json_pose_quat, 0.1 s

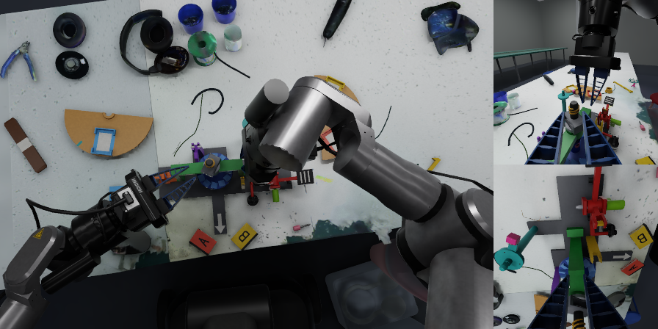R 369 -64 140, 1 27 -96, -100 2 0, 19. L 346 51 181, 46 -89 -1, -89 -46 0, 23. Camera 241 -57 859, 17 -2 -99, -11 -99 0
{"right": {"position": [0.369, -0.064, 0.140], "rotation": [0.099, -0.693, 0.708, 0.095], "gripper": 0.019}, "left": {"position": [0.346, 0.051, 0.181], "rotation": [0.365, 0.608, -0.369, 0.601], "gripper": 0.023}}

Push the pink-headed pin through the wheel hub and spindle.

{"right": {"position": [0.369, -0.063, 0.140], "rotation": [0.100, -0.693, 0.708, 0.094], "gripper": 0.017}, "left": {"position": [0.345, 0.049, 0.179], "rotation": [0.366, 0.608, -0.369, 0.601]}}
